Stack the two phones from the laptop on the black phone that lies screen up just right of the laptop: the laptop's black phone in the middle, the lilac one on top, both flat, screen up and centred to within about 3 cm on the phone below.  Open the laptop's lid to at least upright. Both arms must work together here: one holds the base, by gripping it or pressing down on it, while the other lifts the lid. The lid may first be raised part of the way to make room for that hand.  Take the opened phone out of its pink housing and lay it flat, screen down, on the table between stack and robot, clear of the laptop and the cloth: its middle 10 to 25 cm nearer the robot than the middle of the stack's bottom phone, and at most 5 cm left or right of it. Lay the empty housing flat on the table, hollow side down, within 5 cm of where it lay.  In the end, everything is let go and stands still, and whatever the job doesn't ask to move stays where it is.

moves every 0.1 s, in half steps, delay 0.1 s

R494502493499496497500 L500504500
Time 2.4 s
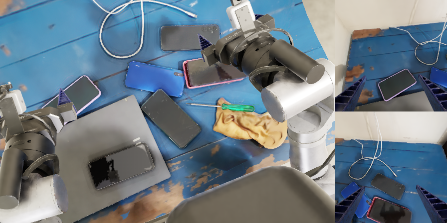C581 R528697335458558570586501551104e578692240 L427697293480558579597498526103e458693190

R489506486499492497500 L500508500497504501500
R474512470499480493500e551492514 L499520502496508500500e452490480
R466518458497472488500e567486522 L497526503493510501500e436484475
R462522449498466486500 L499538502488514503500
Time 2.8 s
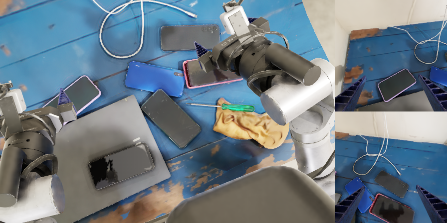C581 R525699330454561565581499559104e583691242 L427699293483559579598499522103e453692188

R456522447497464488500 L500540504488516501500
R457524445495466487500e532486526 L498538505490518502500
R459524446496466485500e529484533 L496538505490516502500e458484496
R461524445496466485500 L494536504488516501500e458482501
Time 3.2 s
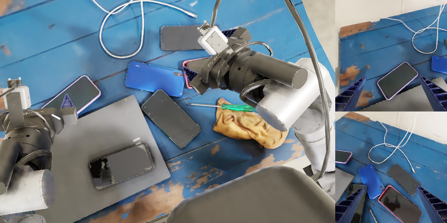C581 R516704319445567550563494577104e589689246 L427707294492565575600502510103e445690187

R461524445495466487500 L498538504488518503500
R461524445497466488500 L498536505488516501500
R462524443498466486500 L500534504488516501500
R463524441496468485500e499488537 L498532505488518501500
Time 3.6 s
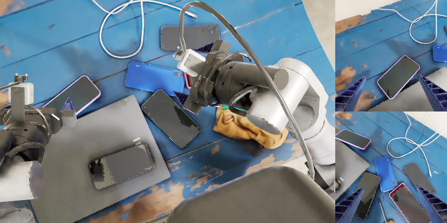C581 R507709307441574534541491591104e590687251 L427714295500571570600503497103e439687188

R462522443497470488500e497488536 L498532504488518501500
R480514467499482493500 L497518503493508501500
R481516465498488495500 L499518502493510501500
R472522450498488495500 L501524503490516502500
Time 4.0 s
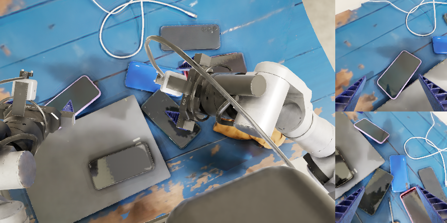C581 R501712298442578523524490597104e589686256 L427719296506576565599504486103e435684191

R477514463499490497500 L497518501493510501500
R479514464499492497500e499496513 L499516502493510501500
R471518452498490495500e492496514 L499522502490514502500
R469520442499486493500 L499524502488516501500
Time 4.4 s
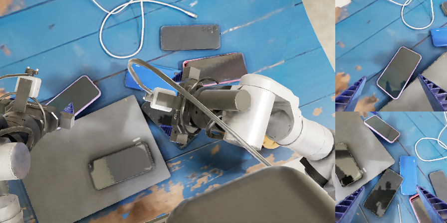C581 R496716289442580518518491598104e587686256 L426723296511579560597504477103e432682194

R468520446500488496500 L501524503488518501500
R471520447500488496500 L501522503488518501500
R473518448498488495500e482498510 L504520502488518501500
R476516452498488495500e484496517 L504518502488518503500
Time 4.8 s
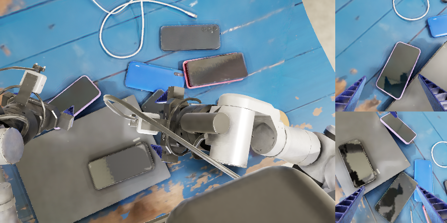C581 R490720278444582512509491599104e583687256 L427728296518584551593502464103e429679200

R477516454500488496500 L504518500488516503500
R478516457498488495500 L504516500488516501500
R480516458498488495500 L504516500488518501500
R483514461500488496500e484492521 L502514501490518502500
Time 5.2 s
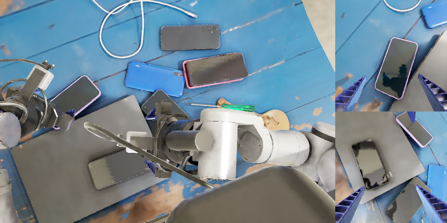C581 R485723268446584507500492600104e578687258 L428731296522588542588500452103e427676206

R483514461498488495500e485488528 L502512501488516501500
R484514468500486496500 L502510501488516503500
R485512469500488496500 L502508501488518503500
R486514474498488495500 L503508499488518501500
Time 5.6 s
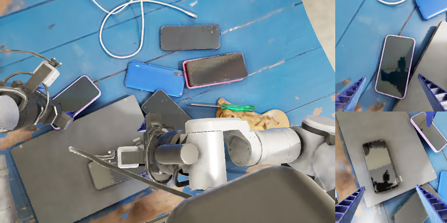C581 R482725261448586501491493599104e575686262 L429734297526591531581498441103e426673214

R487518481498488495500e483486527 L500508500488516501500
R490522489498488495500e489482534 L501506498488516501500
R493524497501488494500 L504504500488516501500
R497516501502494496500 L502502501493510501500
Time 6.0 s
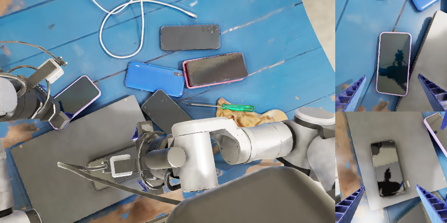C581 R479729257451587496482495598104e571684265 L429735296528594520573493432103e426668221

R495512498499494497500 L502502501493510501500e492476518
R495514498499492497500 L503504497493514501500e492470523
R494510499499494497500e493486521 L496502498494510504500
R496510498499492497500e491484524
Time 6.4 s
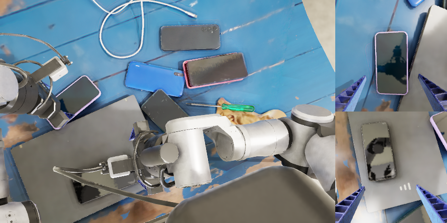C581 R478731257453588493477496597104e570683267 L429735296528595513567491426103e425664225

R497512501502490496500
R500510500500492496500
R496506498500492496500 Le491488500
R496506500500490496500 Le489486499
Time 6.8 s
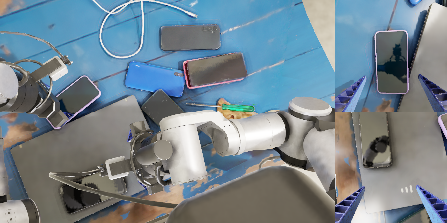C581 R477733256456589490471497596104e568681270 L430735296528595512566490426103e425663226

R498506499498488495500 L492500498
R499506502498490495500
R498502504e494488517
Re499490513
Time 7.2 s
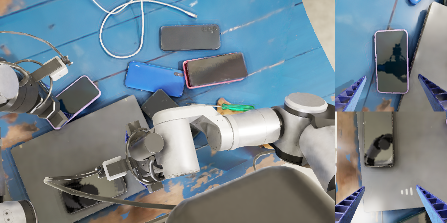C581 R477734256460590486464499593104e566680272 L429735296528595512566490426103e424662226

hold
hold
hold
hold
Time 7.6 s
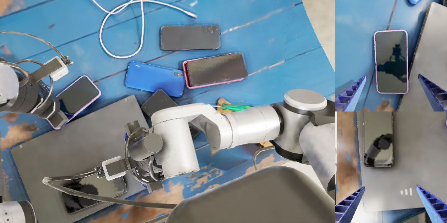C581 R477734256460590486464499593104e565679273 L429735296528595512566490426103e424662226

R495502496 L502502501
R490502489 L502504501
R475504478499500502500 L504508502
R466506469498500504500 L505512502
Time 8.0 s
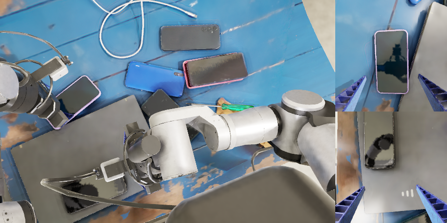C581 R476735255460591486464499593104e563679272 L429736296528595512566490426103e424662226

R462506463 L507516503
R464506464501500503500e466494498 L509520504
R465506466e468490503 L509522504501500498500
R465506471501498503500 L509522504e499496502
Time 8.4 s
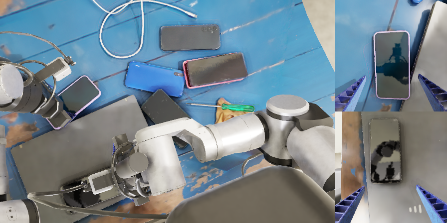C581 R468736247458590485465499594104e557679270 L430739297528595513566490426103e425662227

R468512474 L508522502e497496501
R474516479 L502520501
R480522486e483492503 L505518502
R482528492e485490509 L508516502
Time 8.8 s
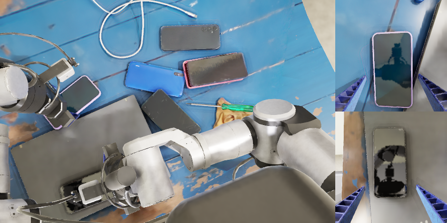C581 R462739243457589485464499593104e552679268 L431743298528595513567490426103e426662228

R486528496500500500490 L506514501502502501494
R487524494499500502490 L506512501502502501494
R491516496499500502493 L505510498
R495512496e491488511 L504508500
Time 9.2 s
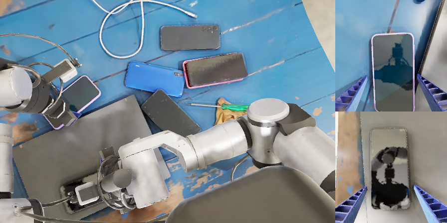C581 R460744242457589485465498594094e550678268 L432745298528595514566491426098e427663229

R497504497500500500460e492486514 L503506497498500499460
R501502503503498499460 L503502499498500499460e495492502
R502500501500500500460 L502500501500500500460e493492501
R500500500500500500460 L498500499500500500460
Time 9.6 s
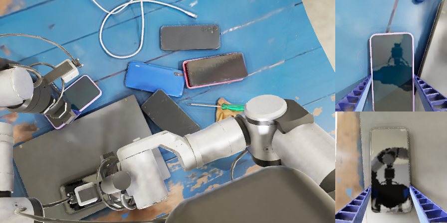C581 R459745241456589485465498593075e549677270 L433746298529595513566490426082e427662229

R500500500500500500460 L500500500500502500460
R500500500500500500460 L504500500501500498460
R500492500 L502492501
R500482500 L500482500
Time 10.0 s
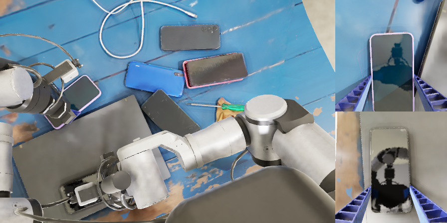C581 R459745241457589485465499593075e549676270 L433746298529595513566490426082e426662229

R498468499 L498470499
R494458499 L500462500
R494470499e492480518 L501476503
R496486500e493484515 L501492503
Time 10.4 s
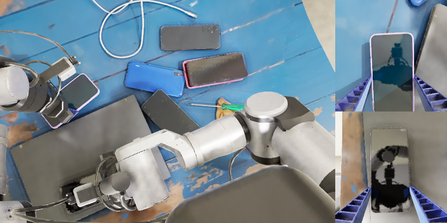C581 R460740241457589485465499594075e548675271 L432741298529595513566490426082e424661228

R497496501
R497496497
R496496498
R496496498
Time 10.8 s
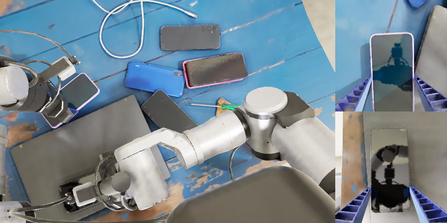C581 R460739242457589485465499594075e548674273 L433740298529595513566490426082e424660228

R496498498
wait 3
R506498505500504500490
R513498510500508500490 L500500500500498500490
R532500526500520500490 L500498500499494502490
R545500536502530501490 L503496499501492503490
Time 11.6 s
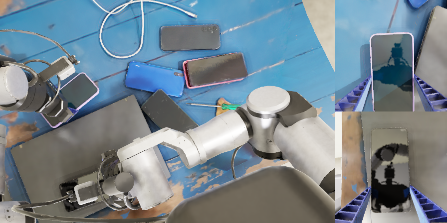C581 R461739243456589487470499595075e550674274 L432740298529595514567490427082e424660227

R553502542502534501490e556508512 L503498497502492501490
R557500539500534500490e557506511 L502500496500492500490
R560500543502534501490 L501496498500490500490
R556500541502536501490 L502496501502490501490
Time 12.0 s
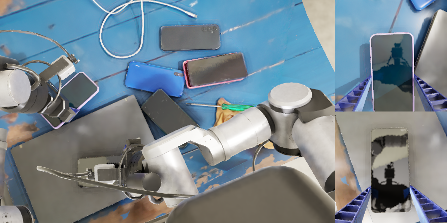C581 R472739252454589500495497600075e561676275 L433739298527595516572491431082e423661225

R558500542500536500490 L502496501502492501490
R558498542500536500490 L503496499500492500490
R557498544502536501490 L501496498500490500490
R555500543501536503490 L501496498502490501490
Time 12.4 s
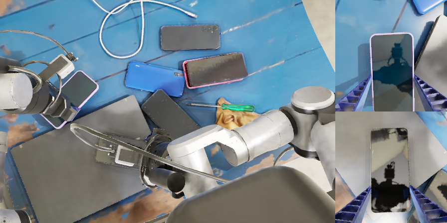C581 R484739262455588513522497598075e573678274 L433738298525595518576492436082e422662224

R559500544502536501490 L501496498502490501490
R559500544502536501490 L502496501502492501490
R557500544502536501490e546510472 L502496501502492501490
R559500544500538500490e544510472 L503496499500490500490
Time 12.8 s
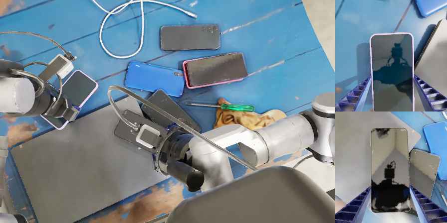C581 R495738271459587526547496588075e583679271 L433737298523595520580493441082e421662222

R558502542500538500490 L501496498500490500490
R555504543502538501490 L501496498502490501490
R541516530502534501490 L500496500502490501490
R529528522500530500490 L502496501502492501490
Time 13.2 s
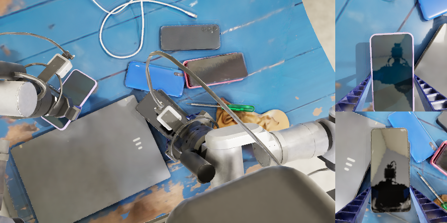C581 R506739280467587536569496572075e590681266 L434737298521595522584494447082e420663220

R517534510500520500490 L500496500502492501490
R506532505501512498490 L501496498500490500490
R503522497 L503496499500490500490
R503512499 L503494499502492501490
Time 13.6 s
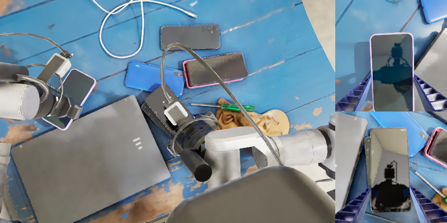C581 R509745282472587540577496563075e590683262 L434736298519595524588494452082e420663219

R502506501500500500514 L501496498502490501490
R502504501500500500514 L500496500500490500490
R504502500500502500511 L517496497500488500490
R507500499 L533496495501486503490
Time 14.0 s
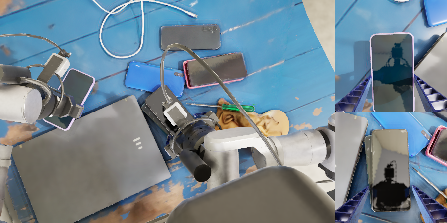C581 R509745282471587540578496563087e590683262 L434735298517595526591495459082e420664217

R508486497501498498505 L559500492502488501490
R508472497501496498505 L573502489502486501490
R503476497 L557502491502490501490
R513472510499492497511 L557502491502490501490
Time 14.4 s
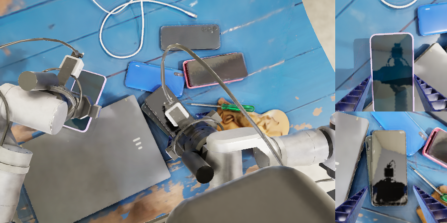C581 R510742281471587540577496564091e591682263 L445734297512595529595497469082e422667216

R523466522498486495511 L565502488500484500490
R517470525499492497507 L560502490501492498490
R524484533499490497500 L552502491502490501490
R540490547498486495500 L560502488501482503490
